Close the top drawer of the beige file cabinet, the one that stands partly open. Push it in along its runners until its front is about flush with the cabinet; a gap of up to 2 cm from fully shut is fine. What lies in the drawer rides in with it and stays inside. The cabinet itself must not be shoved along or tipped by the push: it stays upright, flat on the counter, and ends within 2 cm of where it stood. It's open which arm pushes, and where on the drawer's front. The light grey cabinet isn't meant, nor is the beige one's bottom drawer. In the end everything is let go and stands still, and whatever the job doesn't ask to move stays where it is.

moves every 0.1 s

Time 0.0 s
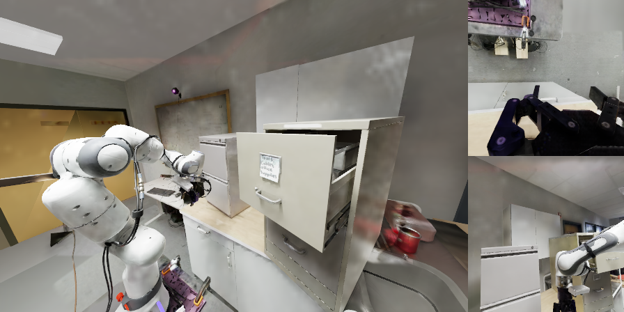C513 R421626448467594500420472553088e402521343

R506494493501501498485
R512488486502503496485
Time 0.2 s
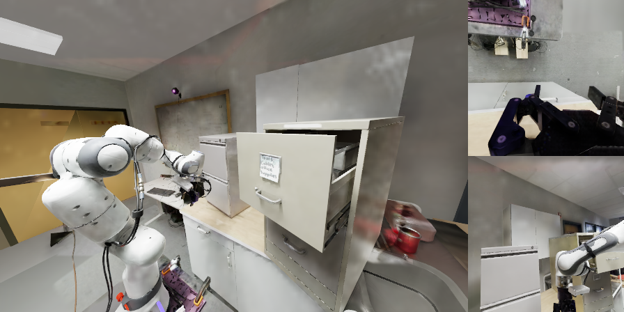C513 R421626448468595500420472553080e401521342

R525475471504505492474
R535464456506508489484
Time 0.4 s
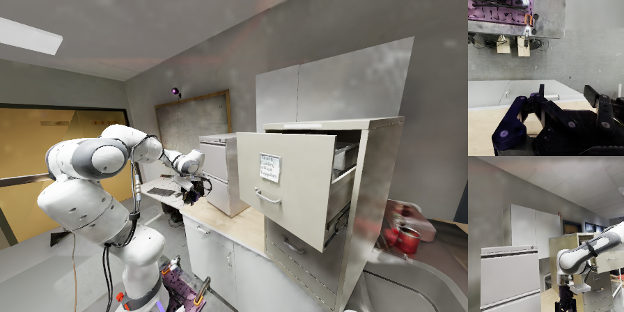C513 R425623446471596502420474554069e400522339

R540456445507510486471
R539452438508512485479
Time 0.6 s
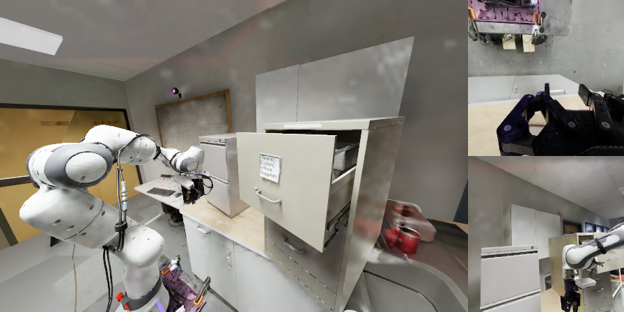C513 R432617439477597506420478556052e395525331

R537453435508512484473
R536455435508512484482
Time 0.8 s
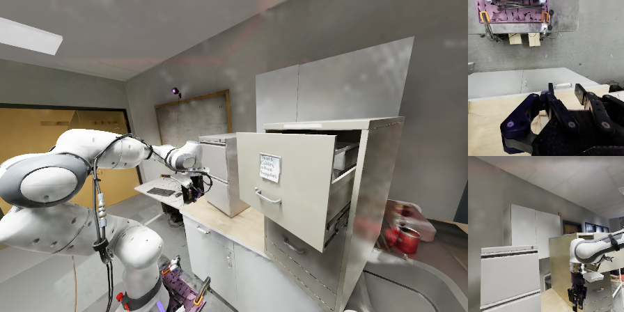C513 R438610431485598511422481560040e388529321

R536457435508512484471
R536458436508513484478
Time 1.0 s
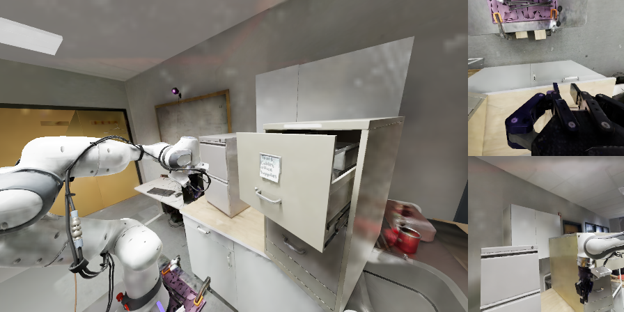C513 R444603423494599516424485563023e381536313

R536459437508513484473
R536459439508513484482
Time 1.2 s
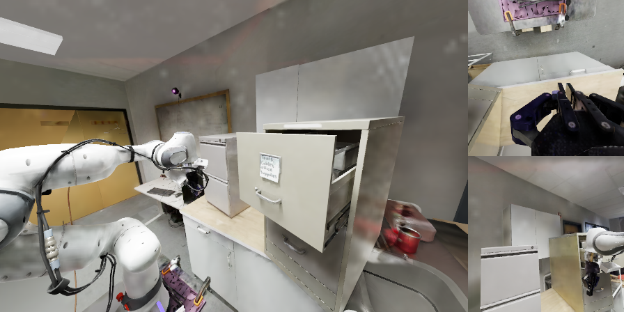C513 R450596415503598520427489567007e374542308

R536460440509513484489
R537460440508512484500
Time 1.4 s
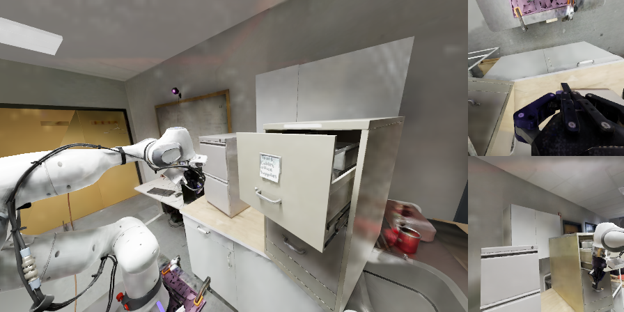C513 R456589407512596524431491571000e368549304

R537461440508512484500
R538461441508511484500
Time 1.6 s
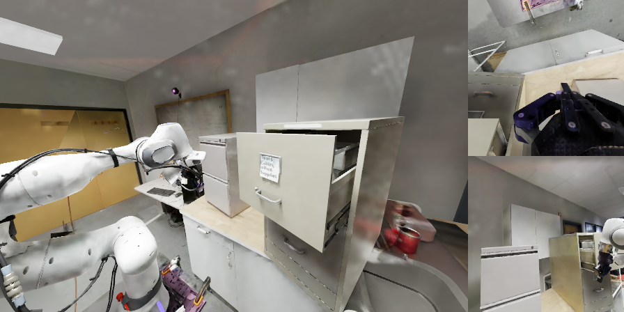C513 R462583398522594527435493576000e363555303

R539460442508510483500
R541457444508510482500
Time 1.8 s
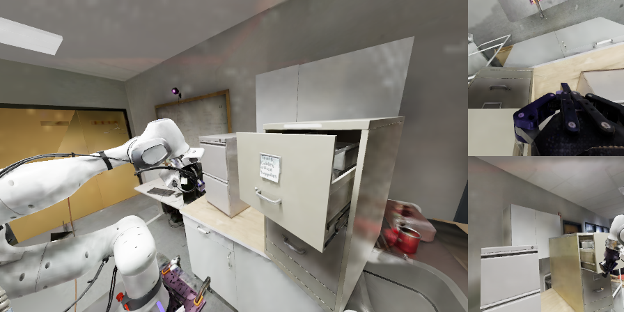C513 R467578390530591529439495579000e358560302

R543455447508511482500
R545454448508511481500
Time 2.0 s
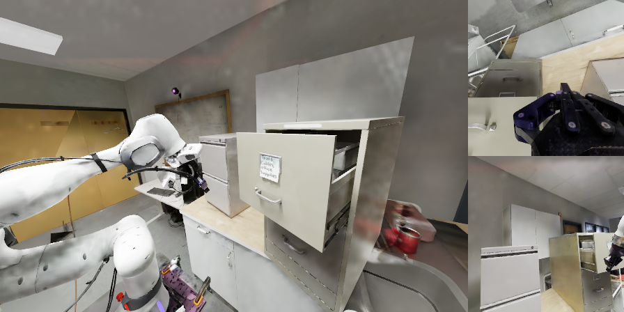C513 R473571383540586531444497583000e355563303

R547454450508511481500
R548454450507511481500
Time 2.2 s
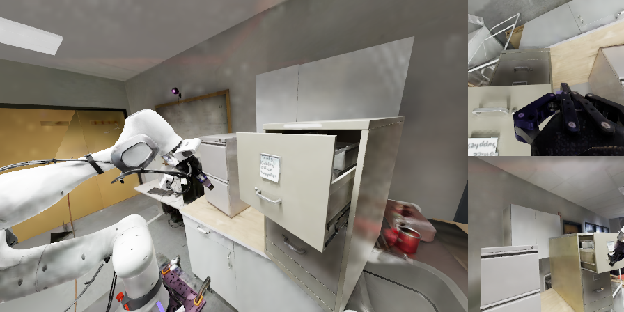C513 R480564376550580532449498586000e353565304

R547457453507511482500
R545458455506511483500
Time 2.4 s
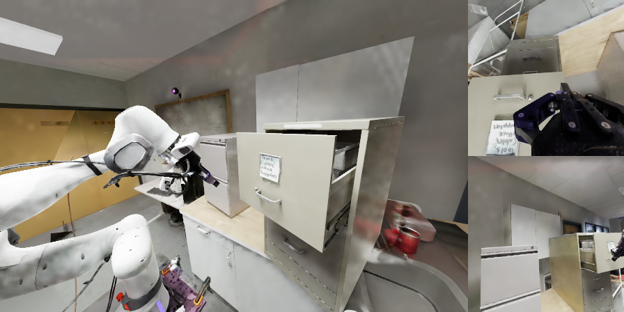C513 R487558369559574532454498589000e351566305

R537467464504508487500
R529474472503506490500
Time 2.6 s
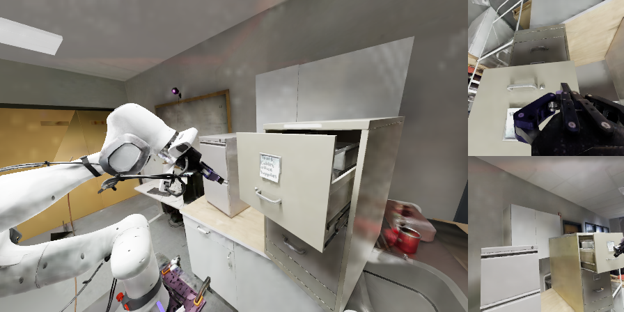C513 R491554365564569532457498590000e350566306

R520484482501504494500
R514490488499502496500
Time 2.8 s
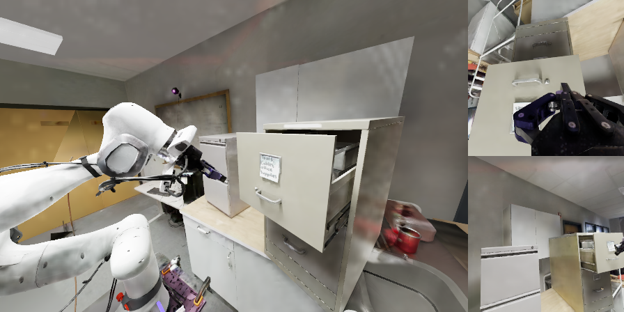C513 R493551362568566532459497591000e350566306

R510495491498502498500
R508496492497501498500
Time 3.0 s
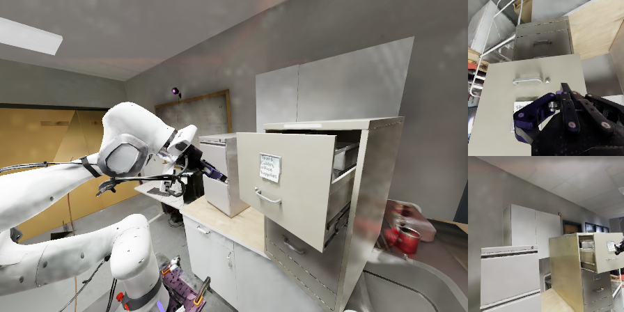C513 R494551362568566532459497591000e350566306

R508496493498501499500
R507496493
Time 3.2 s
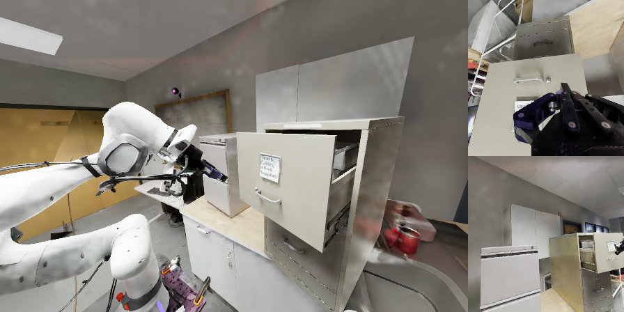C513 R494550362569566532460498591000e350565306

R506497494
R505498495
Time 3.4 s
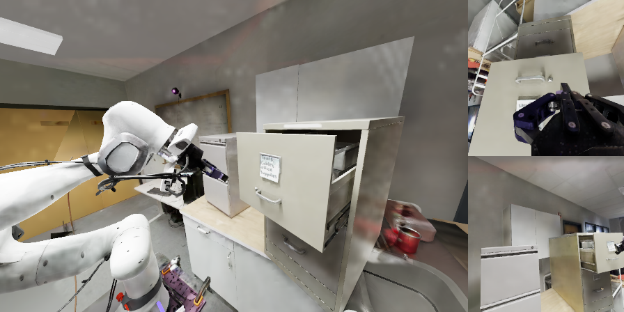C513 R495550361569566531460499592000e350565307

R503499497
hold
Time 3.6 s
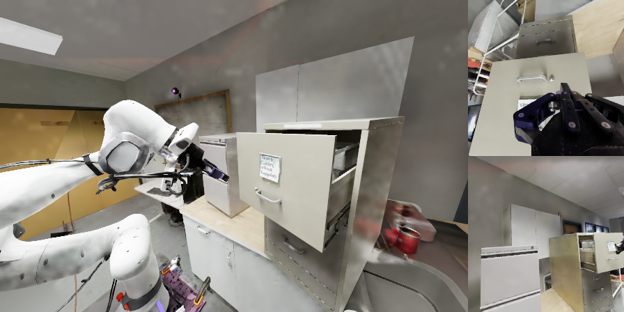C513 R496550360569566530460499592000e350564308

hold
hold
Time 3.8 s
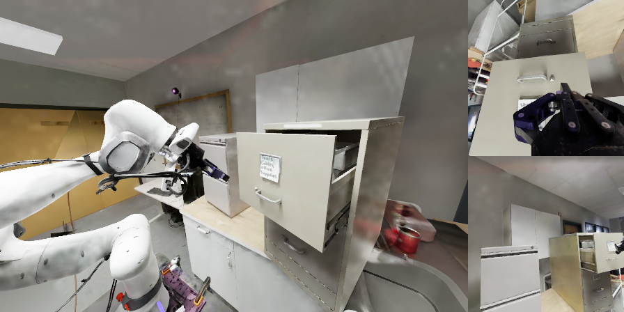C513 R496550360569566530460500592000e350564308

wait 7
R505501505
R511501510
R521501518
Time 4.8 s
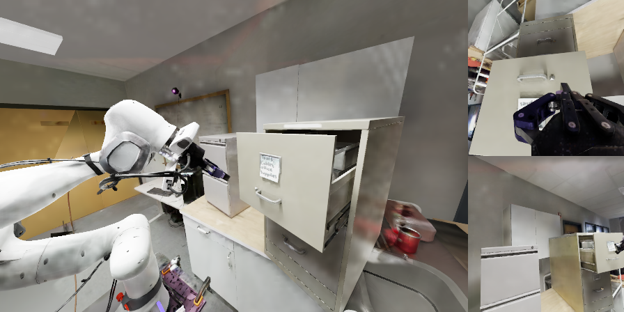C513 R497549361570565530460500592000e351563308

R531502525
R535503527
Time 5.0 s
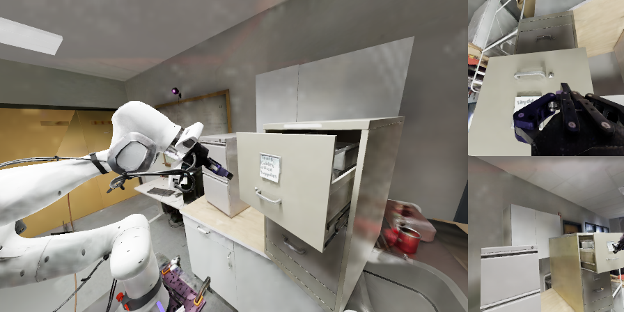C513 R500549364570564531459500591000e353560308

R536503527
R533501523
